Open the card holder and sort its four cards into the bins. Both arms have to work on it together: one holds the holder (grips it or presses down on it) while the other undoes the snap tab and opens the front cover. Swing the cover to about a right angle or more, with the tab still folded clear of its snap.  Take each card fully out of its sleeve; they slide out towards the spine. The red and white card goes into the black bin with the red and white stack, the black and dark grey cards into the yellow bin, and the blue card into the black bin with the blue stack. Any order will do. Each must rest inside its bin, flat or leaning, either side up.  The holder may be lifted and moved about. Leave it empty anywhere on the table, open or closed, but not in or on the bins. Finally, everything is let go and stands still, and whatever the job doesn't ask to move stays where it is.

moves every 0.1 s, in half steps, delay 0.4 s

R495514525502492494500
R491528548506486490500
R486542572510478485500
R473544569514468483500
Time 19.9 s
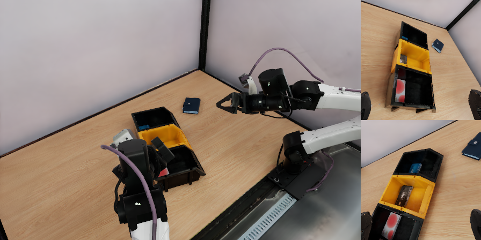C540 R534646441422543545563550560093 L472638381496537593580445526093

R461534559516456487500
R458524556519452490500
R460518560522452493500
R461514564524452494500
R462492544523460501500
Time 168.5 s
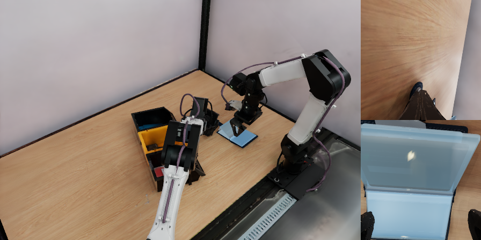C540 R559693463492599507567501574089 L536700483554553565537415539000

R495496506 L484576466473498511500
R496496505 L483574467473498511500
R497496503 L483574467474498509500
L484574466474498509500
L483576467474498509500
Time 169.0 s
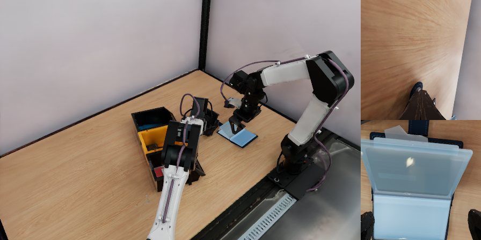C540 R557691464488599511566500575089 L536700483554553565537415539000

L483576467474498509500
L483574467474498509500
R494496510494506495460 L483576467474498509500
R489490522488512490460 L483576467474498509500
R480486538482518484460 L483574467474498509500
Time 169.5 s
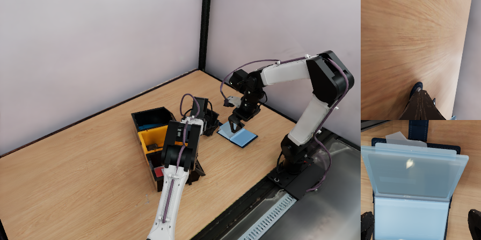C540 R556690465488599512566500575089 L536700483554553565537415539000

R481490541478520479466 L484576466473498511500
R486500541478518479461 L483574467474498509500
R489506541480514480476 L483576467474498509500
R494510535483510480488 L483574467474498509500
R497510531486506483500 L483574467474498509500
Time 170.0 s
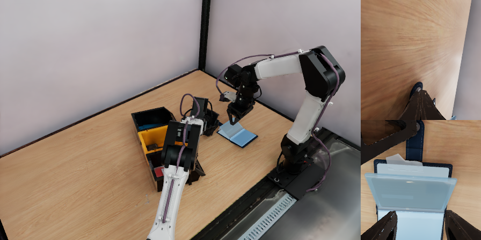C540 R550687472490599508569501572030 L536700483554553565537415539000

R508508515486550486500 L483576467474498509500
R518508500489594488500 L483574467474498509500
R526508491488632490500 L483574467474498509500
R527508489489652491500 L483574467474498509500
R525508492492662491500 L483574467474498509500
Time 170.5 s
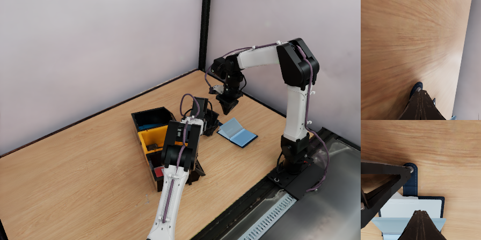C540 R543687482495600502573502568000 L536700483554553565537415539000

R524508494492666491500 L483574467474498509500
R524508494492670491500 L483576467474498509500
R524508494492670491500 L483574467474498509500
R520514498482628490500 L484576466474498509500
R517520501472586490500 L483576467474498509500
